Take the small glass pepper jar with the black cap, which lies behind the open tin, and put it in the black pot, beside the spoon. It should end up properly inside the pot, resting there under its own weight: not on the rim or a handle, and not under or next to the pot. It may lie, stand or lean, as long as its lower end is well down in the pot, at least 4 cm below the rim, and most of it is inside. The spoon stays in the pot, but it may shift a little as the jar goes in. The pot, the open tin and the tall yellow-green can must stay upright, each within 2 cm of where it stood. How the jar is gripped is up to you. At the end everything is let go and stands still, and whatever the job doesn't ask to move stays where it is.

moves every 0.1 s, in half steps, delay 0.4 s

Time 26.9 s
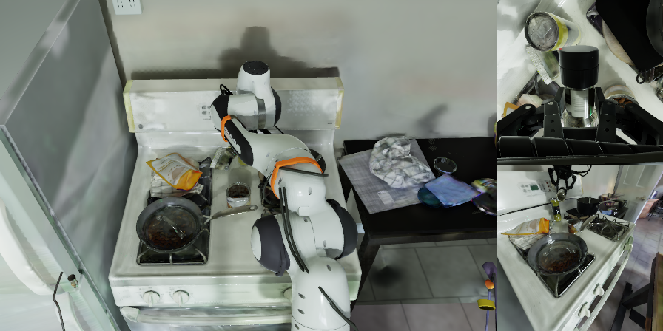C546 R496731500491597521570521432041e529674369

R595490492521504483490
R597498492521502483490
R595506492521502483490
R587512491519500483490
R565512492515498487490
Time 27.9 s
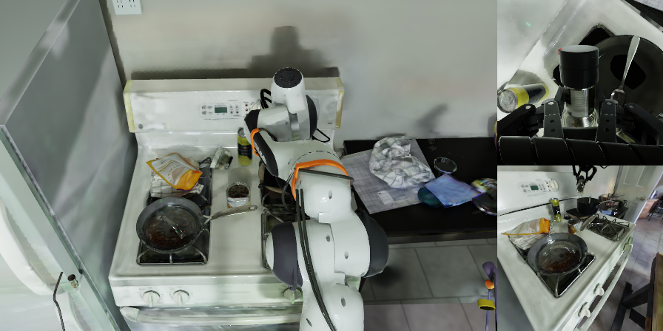C546 R532724497510592538566523428041e536659353

R516512505508492492490
R510512507506492494490
R508514506506492494490
R508514506506492494490
R506512508508492494490
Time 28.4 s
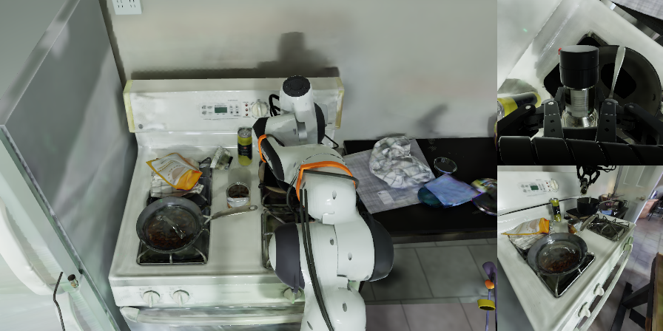C546 R538727496512591540565523428041e537658351

R503508510508492494490
R501502510506492494490
R499498510506492494490
R497496510506492496490
R497496510506494496490
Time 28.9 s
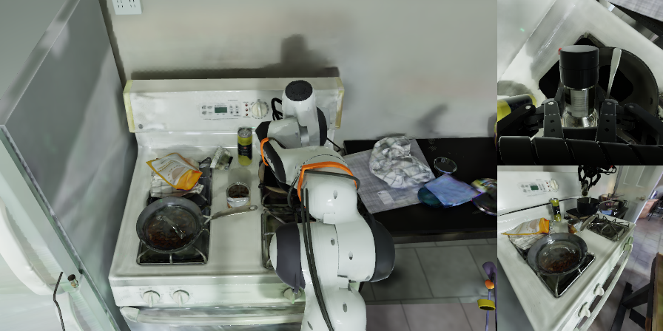C546 R540730496512591540565523428041e537658351

R498498508506494496490
R498500504
hold
hold
hold
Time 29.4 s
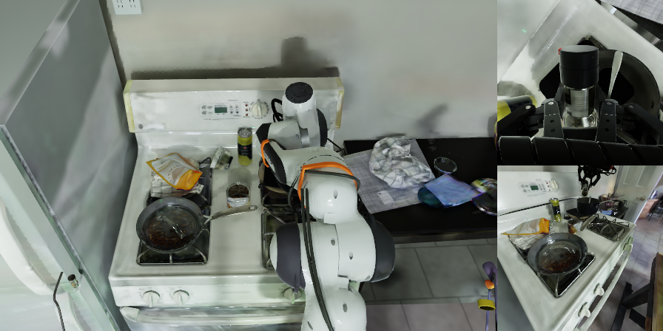C546 R541730496512590542567524430041e538658351

hold
hold
hold
hold
hold
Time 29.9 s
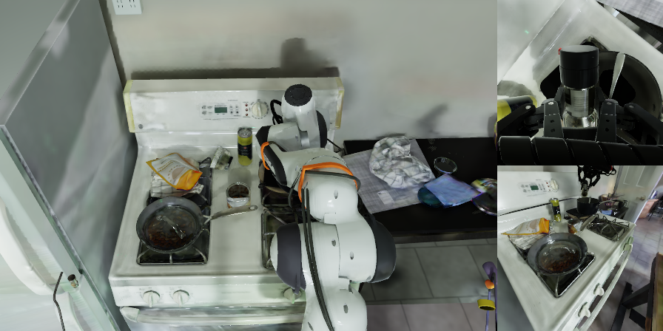C546 R540730497512589544568524431041e538658351

R500506500
R500512500
R500512502
R500516502
R500518504
R500514504
R500516504
R500518506
R500518506
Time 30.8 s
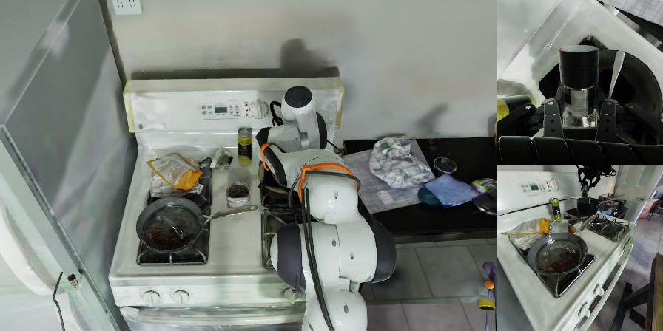C546 R540732496512589543569524431041e538658350

R500520508
R500522508
R499522510
R499524510
R501524512
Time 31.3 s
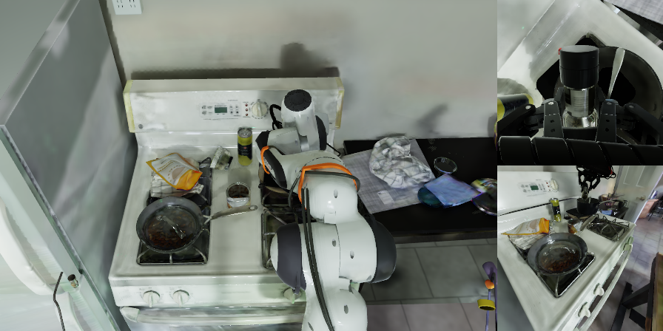C546 R540734496512589543569524432041e538658350

R501524512
R501524512
R499526512
R499524512
R499524512
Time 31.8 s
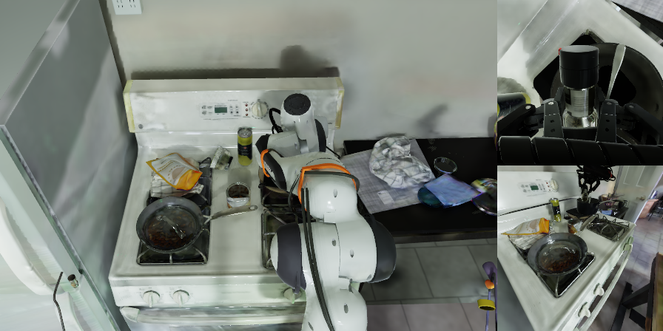C546 R540737495512589543570523432041e538658351

R499524512
R499522512
R499524512
R499524512
R499524512
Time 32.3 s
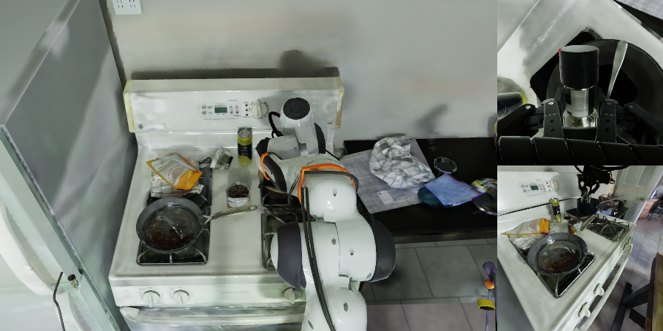C546 R539740495512589543570523433041e538658351

R499524512
R499526512
R501524512
R501524512
R501524514500506500490
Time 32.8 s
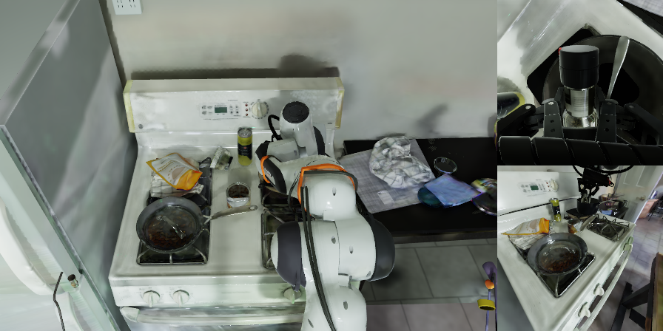C546 R539743495512589543570523433041e538659352

R501524514500506500490
R499524514500506500490
R499524514
R499524514
R499524514
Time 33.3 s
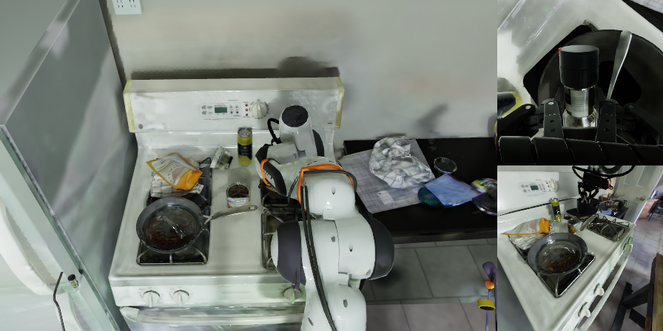C546 R539747495512590543570523432041e538659353

R497526512
R499524512
R499524512
R499524512
R499524512502506500490
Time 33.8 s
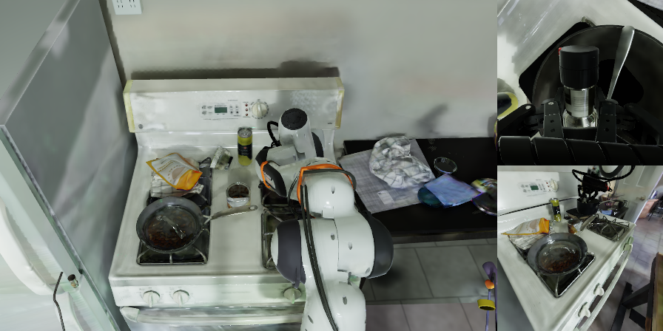C546 R539750495512590542570523432041e538660355

R499518512502506500490
R499514512
R501510512
R501506512
R501506512
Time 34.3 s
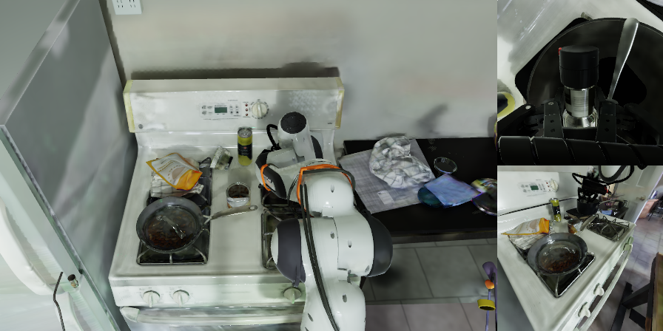C546 R538753495512590543570523432041e538661355

R499506512
R499504510
R499502510
R502498508
R502498506
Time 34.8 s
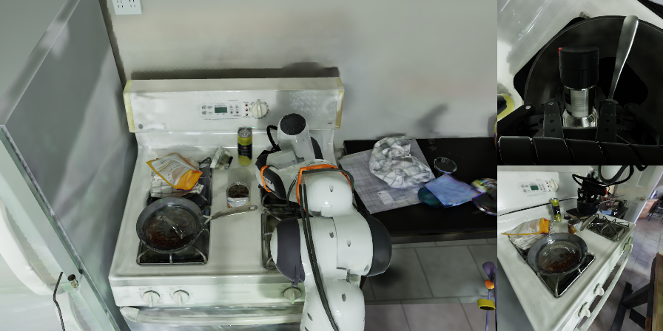C546 R538754495512590543569523431041e538661356

R502498502
hold
hold
R500500498500500500515
R500500498500500500515
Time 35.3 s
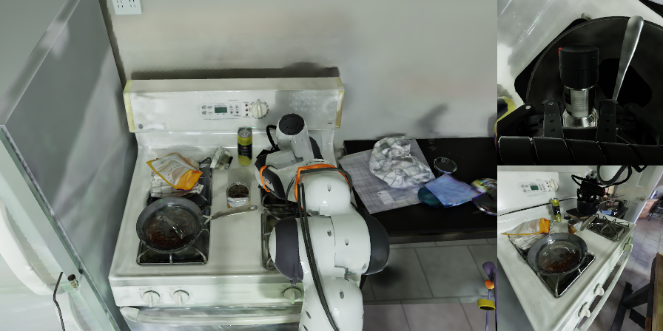C546 R538754497513589543568524431041e537662357

R500500498500500500515
R500500498500500500508
hold
R500502496
R500504496
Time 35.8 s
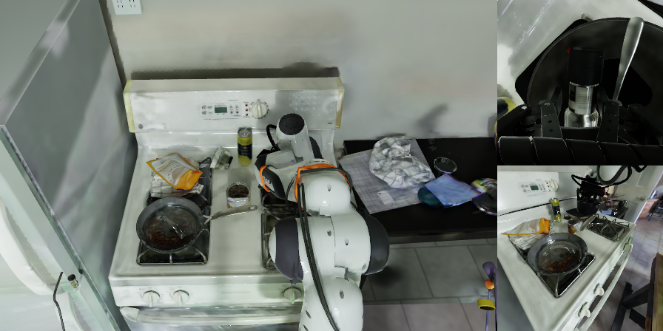C546 R538754497513589543568524431055e538662357

R500504496
R500502496
R500504496
R500504496
R500484496
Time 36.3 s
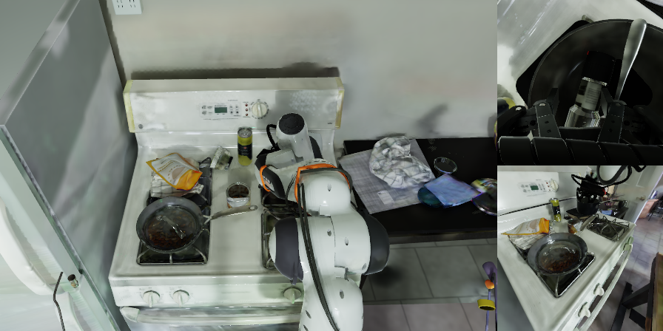C546 R538754497513589543568524431055e537662356

R502464496
R504430494
R506400492
R509378483
R507370476
R502370466494496504500
R498376458494496506500
R494400458494494506533
R490424459494494506533
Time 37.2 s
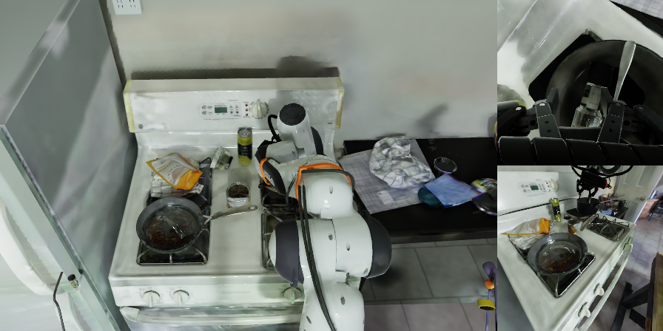C546 R540742497515588545567524430055e537660353

R488458469494494506531
R487480477494494506521
R489496485494494506512
R489500487494494506500
R489500487494494506500
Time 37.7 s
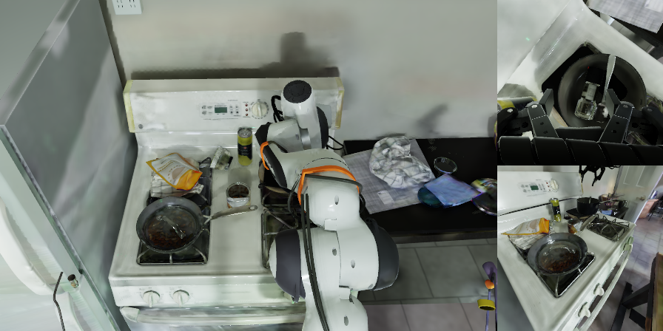C546 R542721492516588545567524430076e537655345

R489500487496494506500
R491498489496494504500
R494496492
R496494494
R498494498
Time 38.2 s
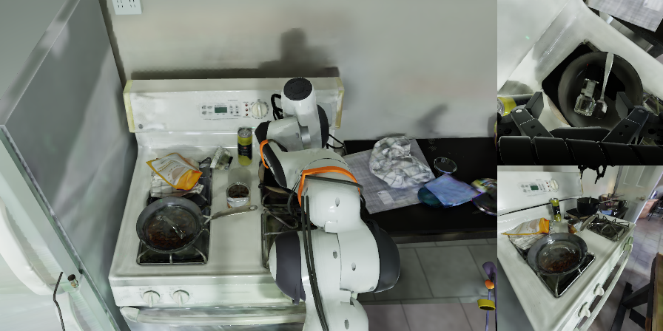C546 R541721491515589544567524430088e537654344

hold
hold
hold
hold
hold
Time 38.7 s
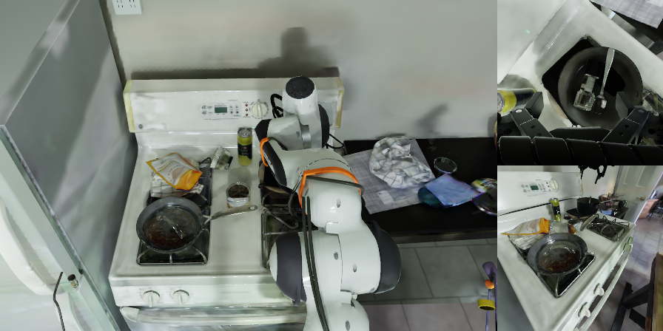C546 R540720490512589543569524431088e537654344

hold
hold
hold
hold
hold
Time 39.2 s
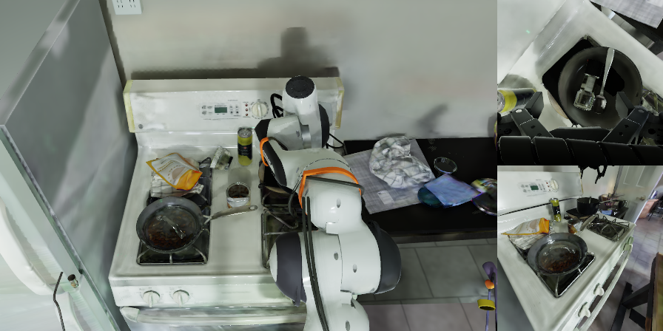C546 R540720490512589543569524431088e537654343

hold
hold
hold
hold
hold
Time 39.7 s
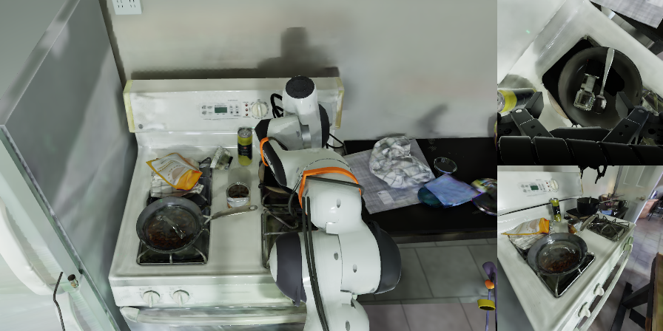C546 R540720490512589543569524431088e537654343

hold
hold
hold
hold
hold
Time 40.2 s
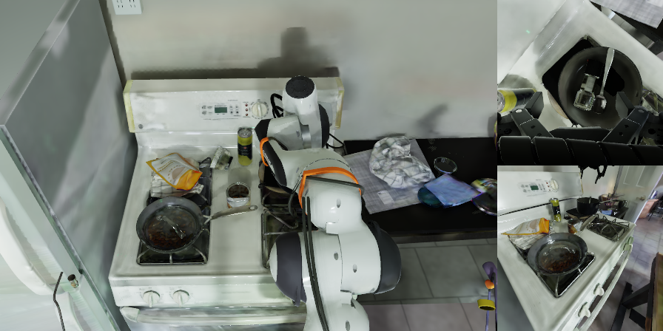C546 R540720490512589543569524431088e537654343

done
